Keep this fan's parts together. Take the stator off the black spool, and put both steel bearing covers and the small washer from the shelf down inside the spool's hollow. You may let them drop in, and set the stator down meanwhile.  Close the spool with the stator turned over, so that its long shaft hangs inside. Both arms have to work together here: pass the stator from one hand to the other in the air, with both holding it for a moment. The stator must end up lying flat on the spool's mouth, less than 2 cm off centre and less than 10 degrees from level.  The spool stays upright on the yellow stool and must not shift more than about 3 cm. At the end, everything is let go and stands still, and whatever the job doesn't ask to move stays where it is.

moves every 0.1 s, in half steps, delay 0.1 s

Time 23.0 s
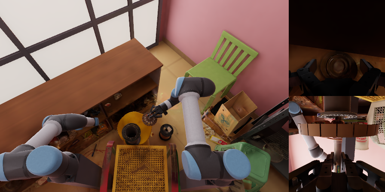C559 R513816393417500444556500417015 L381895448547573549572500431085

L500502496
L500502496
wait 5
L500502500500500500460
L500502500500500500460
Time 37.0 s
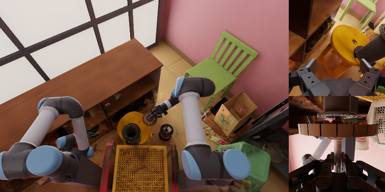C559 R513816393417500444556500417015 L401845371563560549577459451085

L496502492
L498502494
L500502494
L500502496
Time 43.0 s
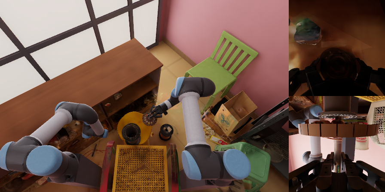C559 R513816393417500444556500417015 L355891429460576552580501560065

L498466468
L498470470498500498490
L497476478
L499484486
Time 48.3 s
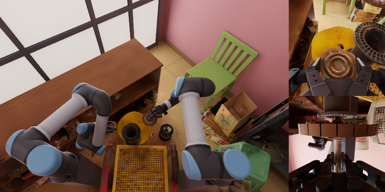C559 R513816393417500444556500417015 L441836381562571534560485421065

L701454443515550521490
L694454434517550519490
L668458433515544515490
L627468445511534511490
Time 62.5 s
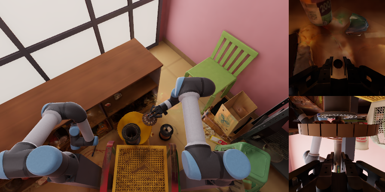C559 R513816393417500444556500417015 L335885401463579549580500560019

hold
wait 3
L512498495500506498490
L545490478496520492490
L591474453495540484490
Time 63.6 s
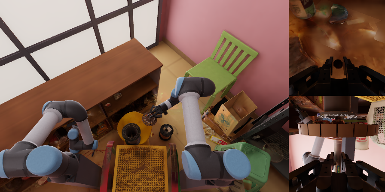C559 R513816393417500444556500417015 L350880394482583553591494541019

L662394394497572472490
L643394403499564476490
L617406418501554480490
L583430440501538486490
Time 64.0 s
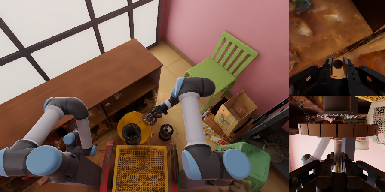C559 R513816393417500444556500417015 L370868381508584553598483512019

L550454463501524490490
L527476479500512494490
L515488491500506498490
L506494494
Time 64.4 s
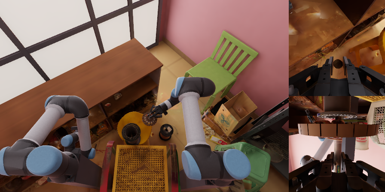C559 R513816393417500444556500417015 L378861375519584552598479499019

L504498498
hold
hold
hold
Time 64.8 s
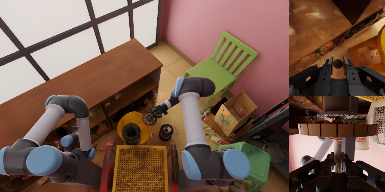C559 R513816393417500444556500417015 L379860375519583552598479498019

hold
L506498504500504500490
L531490518500514502490
L570476534502528504490
L619460550506546506490
L671442561508566508490
L719428562511582511490
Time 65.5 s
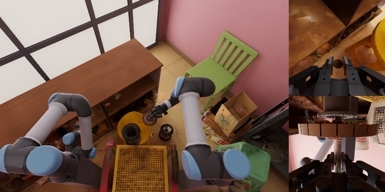C559 R513816393417500444556500417015 L386858379523583550597480488019

L762416550513594513490
L715432531512576509490
L736424511514582509490
L753420487516586509490
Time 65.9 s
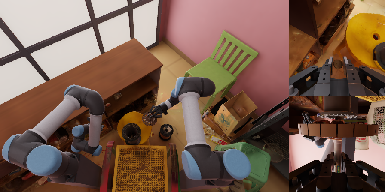C559 R513816393417500444556500417015 L413849385536582544588486455019

L703436483512568507490
L722428460514576507490
L728424438514578505490
L735420418516582505490
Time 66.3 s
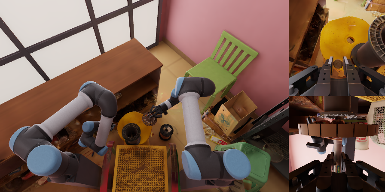C559 R513816393417500444556500417015 L440840384546581536570492429019

L684438430512564505490
L666442423512560503490
L638450427510550503490
L607460438508540502490
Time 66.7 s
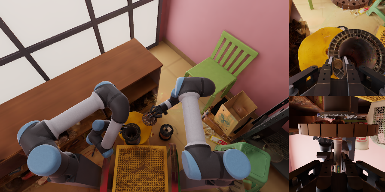C559 R513816393417500444556500417015 L464832375554580525546497411019

L575472454506528500490
L544484472504516500490
L523492485502508500490
L510496493
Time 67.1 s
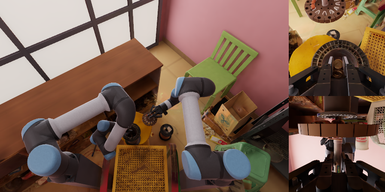C559 R513816393417500444556500417015 L475828369557580520533500406019

L504498496
hold
hold
hold
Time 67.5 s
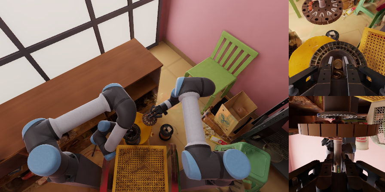C559 R513816393417500444556500417015 L476828368557580520532500405019

hold
R500500500521500513490 L500500502500500500540
R500500500543500528490 L500500502500500500540
R500500500579500552490 L500500502500500500540
R500498500608500572490 L500502502500500500540
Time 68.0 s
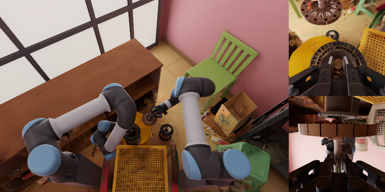C559 R513816393417500444555508417015 L476828369557580520532500405023

R500498500632500587490 L500502500500500500540
R500498500647500598490 L500502500500500500540
R500498502655500604490 L500502500500500500529
R500498502661500607490 L500502500500500500526
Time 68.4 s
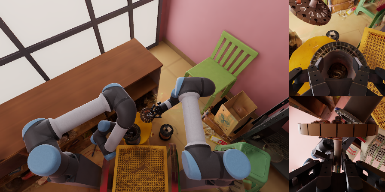C559 R513816393417500444543562435015 L476828369557580520532500405063

R500498502666500611490 L500502500500500500518
R500498502672500615490 L498500498498500500505
R500498502678500618490 L498500498
R500498502684500622490
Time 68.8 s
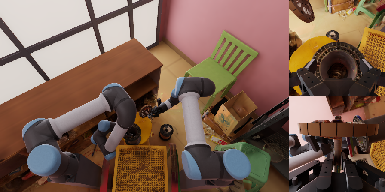C559 R513816392417500444511598483015 L476828369557580520532500405085

R500498502688500624490
R500498502691500628490
R500498504688500624490
R500496504684500622490
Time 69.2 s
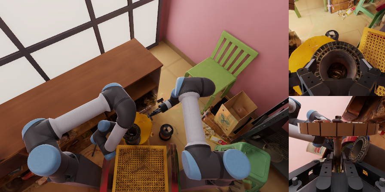C559 R513816392417500444473587540015 L476828369557580519532500405085

R500496504668500613490
R500496504653500602490
R500496504620500578490
R500496504585500557490
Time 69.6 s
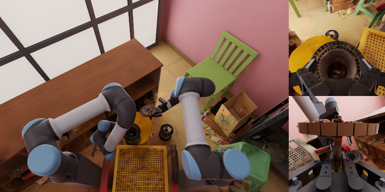C559 R513816392417500444448536578015 L475828368557580519532500405085

R500498504554500535490
R500496504529500520490
R500496504514500509490
R500496504506500504490
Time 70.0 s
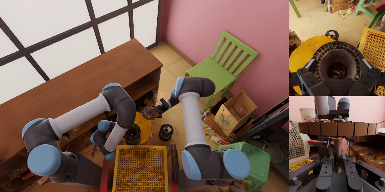C559 R513816392417500444444503583015 L476828368557580519532500405085

R500498504
R500498504
hold
hold
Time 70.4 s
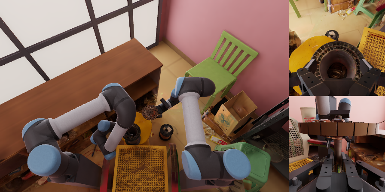C559 R513816393417500444444500583015 L476828369557580519532500405085

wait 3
L502500502502502502500
L506496504502508504500
L510490507504516508500
L515482511503526514500
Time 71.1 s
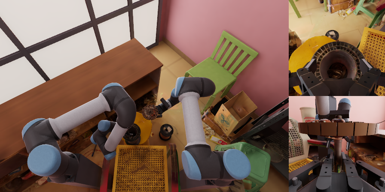C559 R513816393417500444444501583015 L476827369557580519531500405085

L519472513505536518500
L519462513505548522500
L519450513505556524500
L515440511503564524500
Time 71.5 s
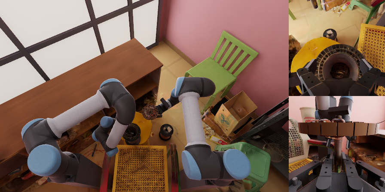C559 R513816393417500444444501583015 L478825370553584513518504402085

L510428509501570524500
L502418504499572520500
L496408498497574518500
L488402493495574514500
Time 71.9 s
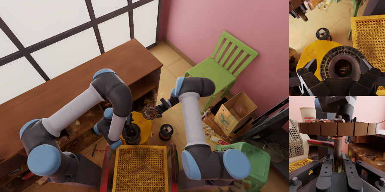C559 R513816393417500444444501583015 L480817372546589500489506401085

L483398487493570510500
L477400483494566506500
L475404481492560502500
L475414479492552500500
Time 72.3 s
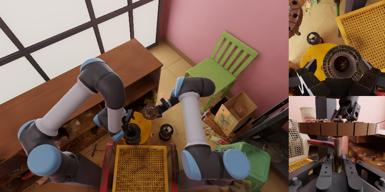C559 R513816393417500444444500583015 L479805371540591486460503408085

L477428481494542500500
L481446483494530500500
L487466489496520500500
L490480493498510500500
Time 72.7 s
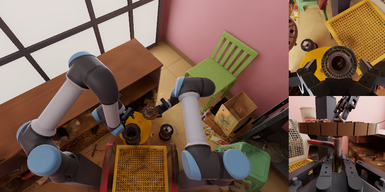C559 R513816393417500444444500583015 L476796369536590476444501417085

L494490496
L496496498
L498498498
hold
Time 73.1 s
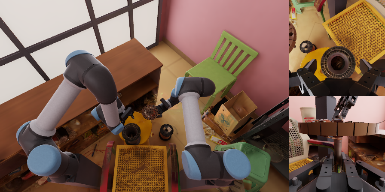C559 R513816393417500444444500583015 L476794368535590475441500419085

hold
R445500473
R335500407
R237500332
R260498345
R318496378
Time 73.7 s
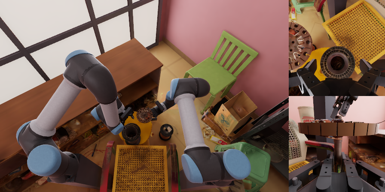C559 R497816384417499444444501583015 L475794368535590475441500419085

R352494388
R406492427
R440492455
R473494483
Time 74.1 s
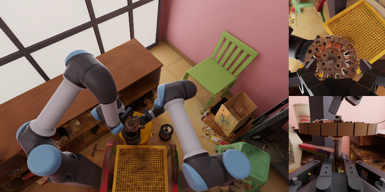C559 R476816368417499444444501583015 L475794368535590475441500419085

R494494502
R505496514
R511496519
R511498517
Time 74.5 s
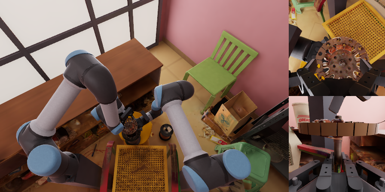C559 R473816365417500444444501583015 L475794368535590475441500419085

R511498515
R507498510
R504500506
hold
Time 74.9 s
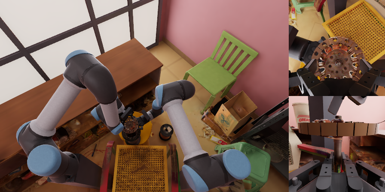C559 R474816367417500444444500583015 L475794368535590475441500419085

hold
R498500496
R498502496
R498502496
R498502496
R498502496
R498502496
R500502496
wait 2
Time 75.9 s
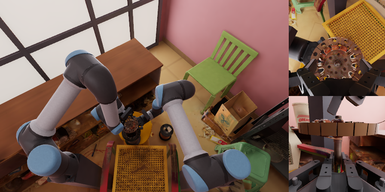C559 R474816367417500444444500583015 L475794368535590475441500419085

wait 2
L500500500500500500460
L498500500500500500460
L498500500500500500460
hold
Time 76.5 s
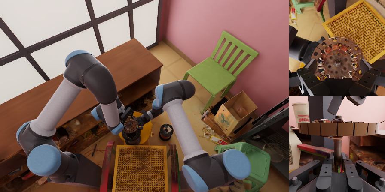C559 R474816367417500444444500583015 L475794368535590475441500419078

L500500500500500500460
L500500500500500500460
L500500500498500500460
L500500500500500500460
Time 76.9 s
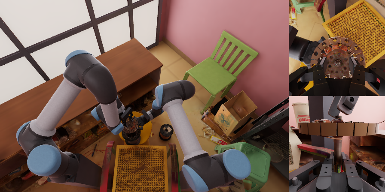C559 R474816367417500444444500583015 L475794368535590475441500419039

L500500500500500500467
L500500500500500500481
L500500500500500500488
L500500500500500500488
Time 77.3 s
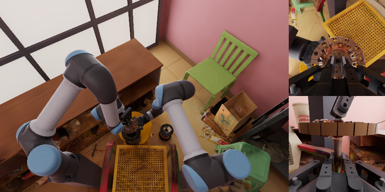C559 R474816367417500444444501583015 L475794368535590474441500419012

L500500500500500500488
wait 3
R500498502502500500540
R500498502502500500540
R500498502502500500540
R500498500500500500540
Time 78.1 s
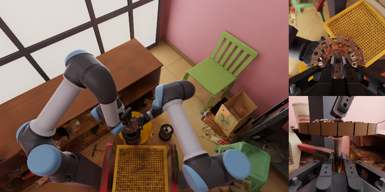C559 R474816367417500444444500583017 L475794368535590474441500419012

R500498500500500500540
R498498500500500500526
R498498500500500500513
R498498500500500500505
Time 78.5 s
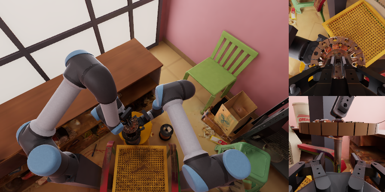C559 R474816367417500444444500583056 L475794368535590474441500419012

hold
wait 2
R546500537
R639500598
R690500626
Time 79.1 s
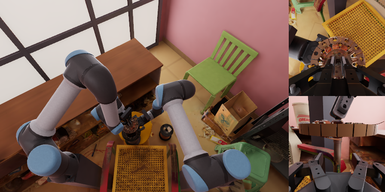C559 R476816368417500444444500583060 L475794368535590474441500419012

R670502611
R626504577
R576506540
R539506518
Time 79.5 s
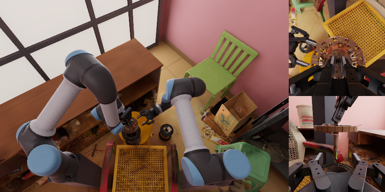C559 R494815382417500444444500583060 L475794368535590474441500419012

R520508505
R508508500
R500506496
R496504496
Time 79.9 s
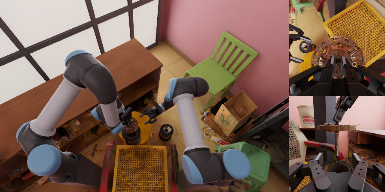C559 R499815384417500444444500583060 L475794368535590474441500419012

R494502496
R494500498
R494498498
R494498498
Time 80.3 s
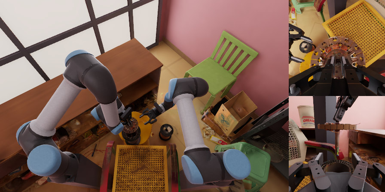C559 R499816383417500444444500583060 L475794368535590474441500419012

R496498500
hold
hold
hold
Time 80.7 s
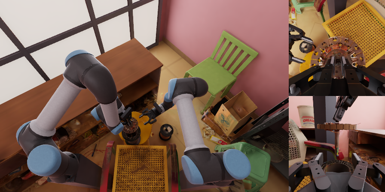C559 R498816383417500444444500583060 L475794368535590474441500419012

hold
L502516502
L508558506
L511616511
L509674511
L504714504
L494722496
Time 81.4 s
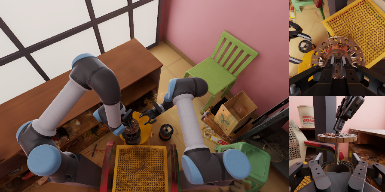C559 R498816383417500444444500583060 L477805369535590474441500419012

L488690491
L489634489
L490582491
L494544494
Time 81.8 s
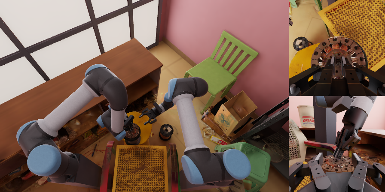C559 R498816383417500444444500583060 L476828369535590474441500419012

L496522498
L498512498
L498506500
hold
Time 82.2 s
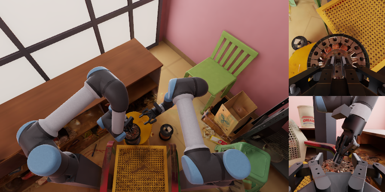C559 R498816383417500444444500583060 L475832368535590474441500419012

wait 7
L502496500
L504498502
L502498502
hold
hold
L502500500500500500538
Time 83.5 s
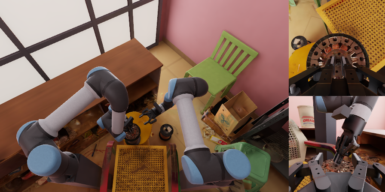C559 R498816383417500444444500583060 L475832368535590474441500419012

L502500500500500500538
L502488500500500500538
L500476500500500500538
L500466498500500500528
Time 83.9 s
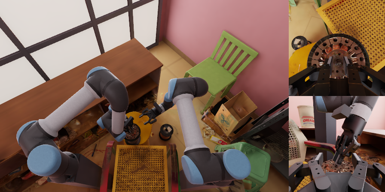C559 R498816383417500444444500583060 L476832368535590475441500419029

L498460496500500500514
L496456496
L496466496
L496466496
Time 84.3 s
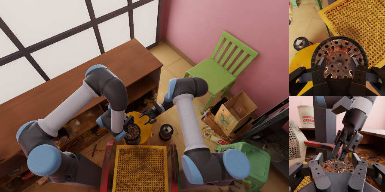C559 R498816383417500444444500583060 L476827369536590475441501419050

L496466496
L496462496
L496458496
L496456496
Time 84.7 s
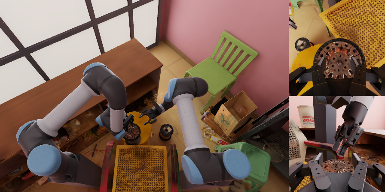C559 R498816383417500444444500583060 L476822369536590475441501419050

L494466496
L494478496
L494488496
L494496496
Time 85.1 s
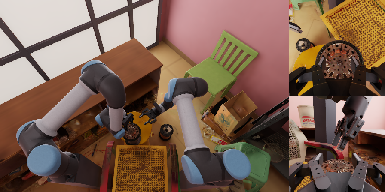C559 R498816383417500444444500583060 L476817369536590475441501419050

L496500496
L496502496
L496504496
L498504498
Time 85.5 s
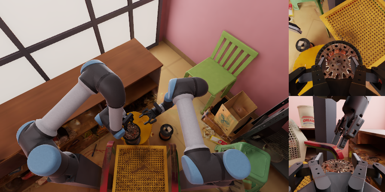C559 R498816383417500444444500583060 L476817368536590475441501419050

hold
hold
hold
hold
